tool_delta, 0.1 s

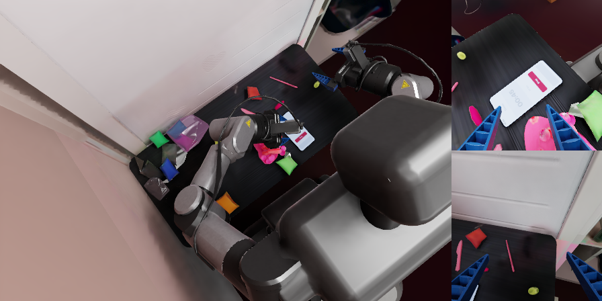R 314 1052 455, -64 57 51, 63 2 77, 101. L 200 1161 264, 68 72 17, 10 14 -99, 56. Camera 1243, 0 99 16, 100 0 0

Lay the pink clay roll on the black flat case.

L494474505519500475501
